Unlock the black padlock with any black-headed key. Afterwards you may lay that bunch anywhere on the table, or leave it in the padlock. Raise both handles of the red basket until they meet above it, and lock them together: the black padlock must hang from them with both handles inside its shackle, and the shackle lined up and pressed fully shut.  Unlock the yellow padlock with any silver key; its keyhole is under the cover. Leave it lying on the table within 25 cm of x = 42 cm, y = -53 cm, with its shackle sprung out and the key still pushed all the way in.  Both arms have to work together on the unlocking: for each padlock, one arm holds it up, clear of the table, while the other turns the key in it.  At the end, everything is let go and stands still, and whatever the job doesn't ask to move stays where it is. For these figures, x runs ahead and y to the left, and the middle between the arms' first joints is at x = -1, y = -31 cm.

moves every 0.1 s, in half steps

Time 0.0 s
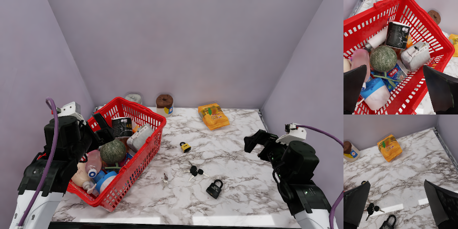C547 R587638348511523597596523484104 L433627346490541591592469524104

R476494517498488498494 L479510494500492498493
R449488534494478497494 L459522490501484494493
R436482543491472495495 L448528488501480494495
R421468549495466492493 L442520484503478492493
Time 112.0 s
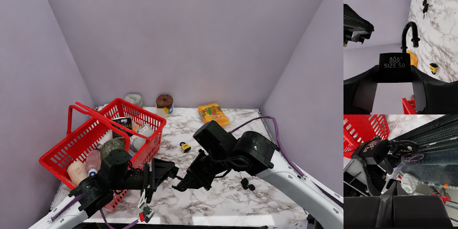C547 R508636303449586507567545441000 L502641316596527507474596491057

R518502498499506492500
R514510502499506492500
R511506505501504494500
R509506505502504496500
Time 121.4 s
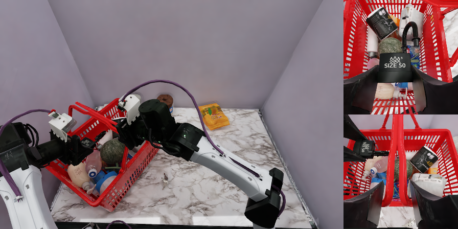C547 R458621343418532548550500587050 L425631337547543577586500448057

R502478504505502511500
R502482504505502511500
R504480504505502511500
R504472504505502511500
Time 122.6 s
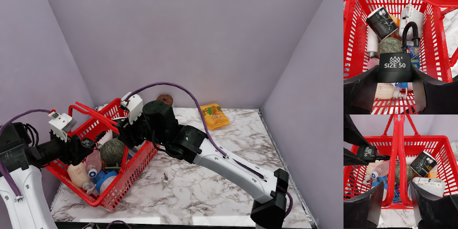C547 R459617343416525548550500587050 L425631337547543577586500448057

R500508504
R498512504
R498512502
R498512502
R498512502
R498512502
R498512502
R498512502
R498512502
R498512502498500496479
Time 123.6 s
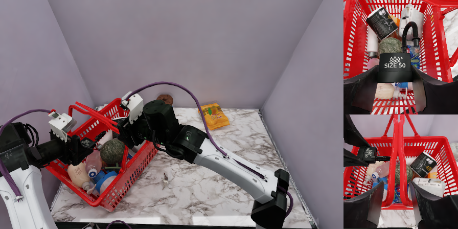C547 R459617343416525549550501586047 L425631337547543577586500448057

R498512502498500496479
R498510502498500498485
R498508500
R498508500
R498510500
R498508500
R498508500
R498508500
R498508500
R498508500
R498508500
R498508500
R498508500
R498508500
R498508500
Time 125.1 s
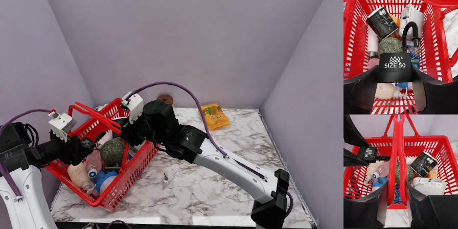C547 R459617343416525549551501586031 L425631337547543577586500448057

R498508500
R498506500
R498506500
R498506500 L508502517495500489490
R498506502 L518504534489500477490
R500506502 L526506550485500470490
R500506500 L528506557482500466490
R498506500 L528502555484498468490
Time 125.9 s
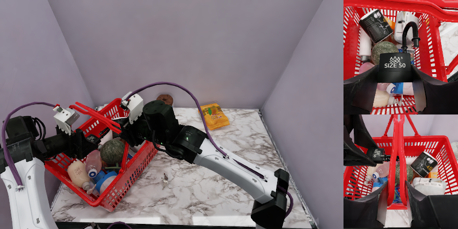C547 R458617343416525549550501586031 L428632342553542574584487447057

R500506500 L526498553487496471490
R500504500 L528494551489496475490
R500504500 L528494551489496477490
R500504500 L518494538492496483490
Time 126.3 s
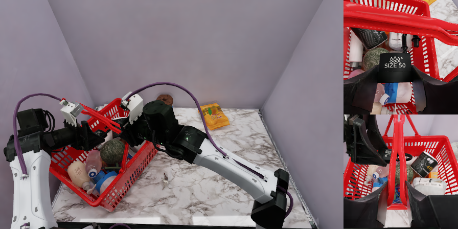C547 R458617343416525548550501586031 L432633349557541571582474449057

R500504500 L514490535500496482490
R500504500 L513486531510496481490
R500504500 L513488525510498485490
L521494522514500482490
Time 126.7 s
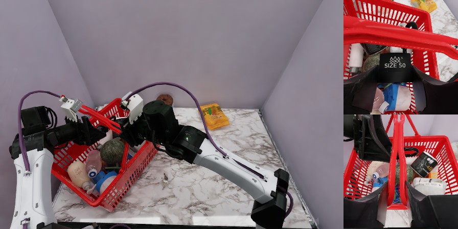C547 R458617343416525548550501586031 L432632354556537574583471451057

L526490515516504480490
L530488515518506480490
L530482515520508480490
L530478515522508481490
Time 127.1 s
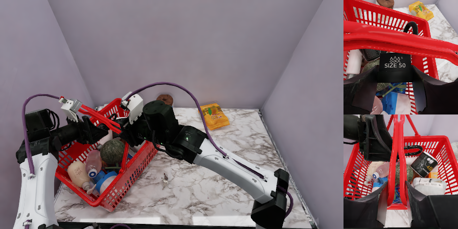C547 R458617343416525548550501586031 L433632356558528577581469451057

L530480513522508481490
L527482509518508484490
L523482504515508488490
L520484500511506493490
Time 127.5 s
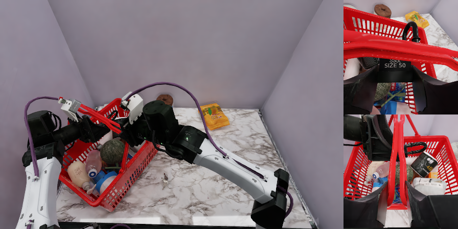C547 R458617343416525548550501586031 L434631359559519578579468448057

L518490496508506495490
L517496494504506496490
L517500492502506496490
L515502492500504496490
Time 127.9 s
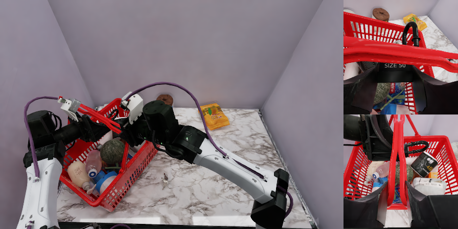C547 R458618343416525548550501586031 L436630358561517577578468446057

L510502495
hold
hold
hold
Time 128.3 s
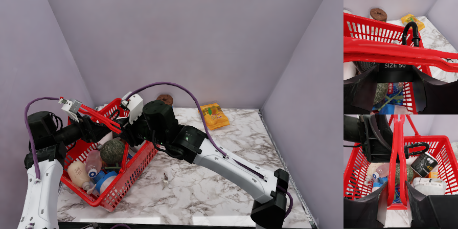C547 R458618343416525548550501586031 L437629358562516577577467445057

L498504500
L498504500
L498504500
L498504502
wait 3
L498498502505500493490
L498494502511502489490
L500488502516502482490
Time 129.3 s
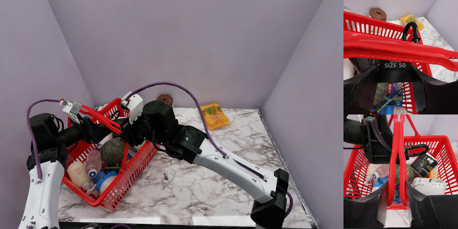C547 R458618343416525548550501586031 L437632358563514577576465445057

L500472500522504481490
L498456498524504481490
L498448498526504483490
L498448496524504483490
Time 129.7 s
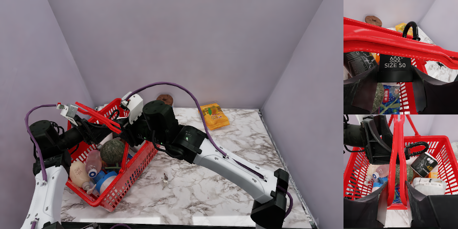C547 R458618343416525548550501586031 L438630358565502576571461441057

L497454494520504482490
L494464497515502486490
L490472501511498491490
L489482505506496495490
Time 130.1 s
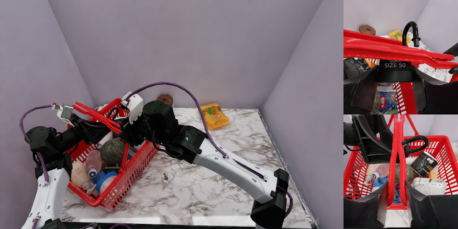C547 R458618343416525548550501586031 L439625356568493573566462435057

L487494509502494496490
L485500512498494496490
L483502512498492496490
L485502512498492496490
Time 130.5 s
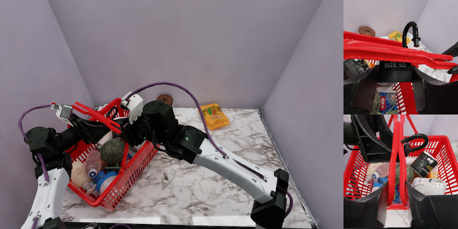C547 R458618343416525548550501586031 L438625357568492573566462435057

L489500509500494496490
L493498507
L495498507
L494500505
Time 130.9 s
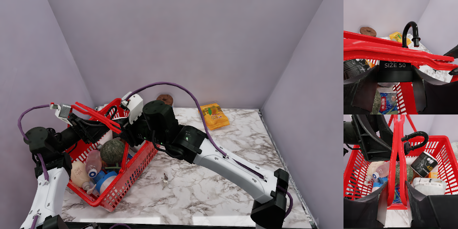C547 R458618343416525548550501586031 L438625357567491574566461436057

L496500502
hold
hold
hold
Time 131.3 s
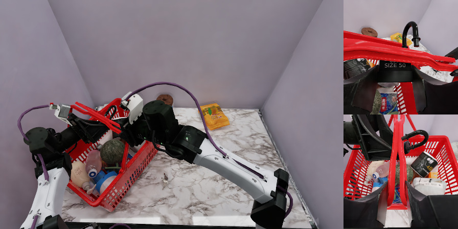C547 R458618343416525548550501586031 L437625358566491575567461437057

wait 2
L500498498498500500490
L499494494498502498490
L497494492496502496490
L499492488496504496490
L500494486
L502496484
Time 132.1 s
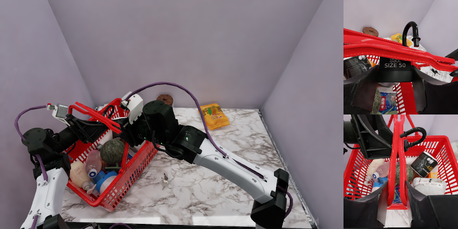C547 R458618343416525548550501586031 L435625357564491576567458439057

L504498479500506502490
L504500477500506502490
L505502475500508502490
L505498473500508504490
